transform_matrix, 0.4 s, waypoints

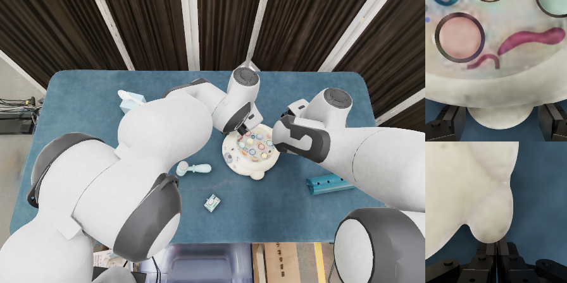R 557 -288 44, 0 0 -100, 58 -81 0, 1. L 599 -63 25, -1 0 -100, -72 70 0, 54. Camera 219 -11 852, 35 2 -93, 12 -99 2
right matrix: 0.812 0.584 0.001 0.557 0.584 -0.812 -0.002 -0.288 0.000 0.002 -1.000 0.044; gripper: 0.001
left matrix: -0.698 -0.716 -0.006 0.599 -0.716 0.698 0.000 -0.063 0.004 0.005 -1.000 0.025; gripper: 0.054

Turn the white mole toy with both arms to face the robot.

right matrix: 0.602 0.799 -0.005 0.603 0.799 -0.602 0.004 -0.268 0.000 -0.007 -1.000 0.045; gripper: 0.000
left matrix: -0.456 -0.890 -0.013 0.572 -0.890 0.456 -0.024 -0.040 0.027 0.000 -1.000 0.025
